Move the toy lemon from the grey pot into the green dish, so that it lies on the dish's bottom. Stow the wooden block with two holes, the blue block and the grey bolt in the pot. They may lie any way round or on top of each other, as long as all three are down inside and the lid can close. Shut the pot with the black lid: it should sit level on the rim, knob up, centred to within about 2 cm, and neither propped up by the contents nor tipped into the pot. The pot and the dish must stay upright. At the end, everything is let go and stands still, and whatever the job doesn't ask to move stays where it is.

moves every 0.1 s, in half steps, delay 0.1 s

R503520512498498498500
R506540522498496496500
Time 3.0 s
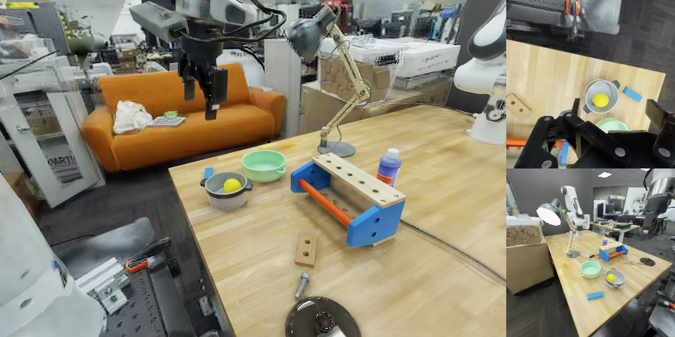C530 R469540380478597514441476577087e407434289

R509564537495494492495
R512582547495492490495
R512590549495492488500
R515592551493492489500
R517592551493492489500
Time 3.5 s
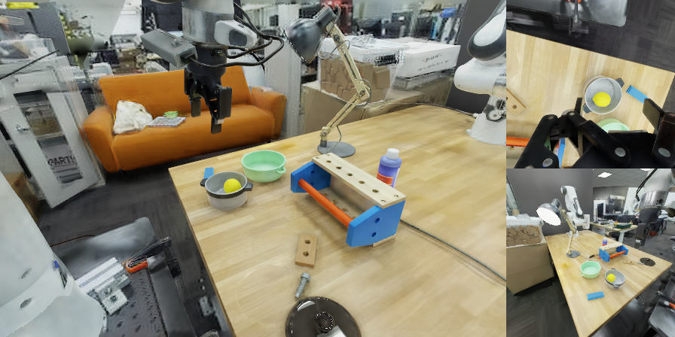C530 R470551386482598512438480576082e413432297

R519590553493492489500
R519588557493492489494
R520588560493494489494
R520588562493494489495
R518588565495494490500
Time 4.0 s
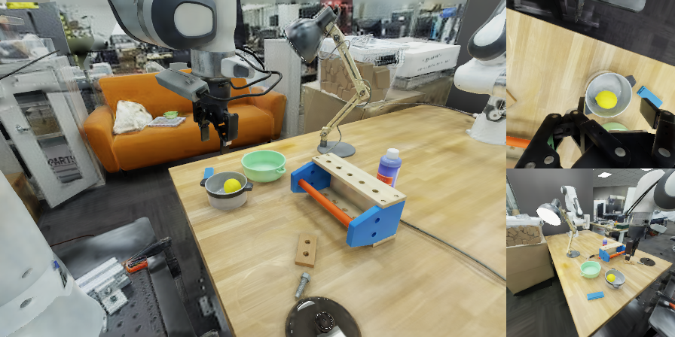C530 R472568394489599506432487572076e425433311

R518590567495494490500
R518590565495494490500
R515564551497498492500
R512560549497498494494
R514552545497498492494
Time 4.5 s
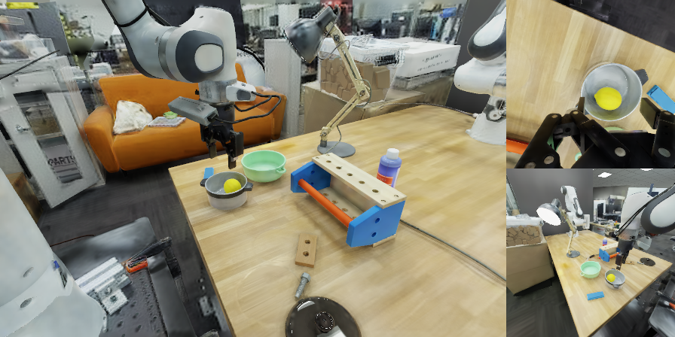C530 R474583402494600502428494569076e436437325

R514548543497498492495
R514544539497498492500
R515538533499500494500
R514530527
R514524523500502496500
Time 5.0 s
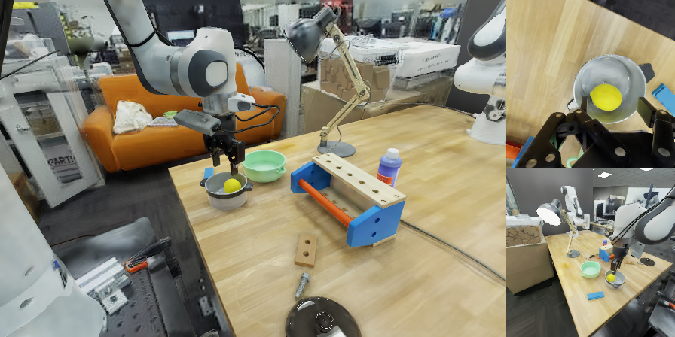C530 R475591407497600500426497568070e442442333

R514520521499500494500
R514518521
R512518521
R512518519
R512516517
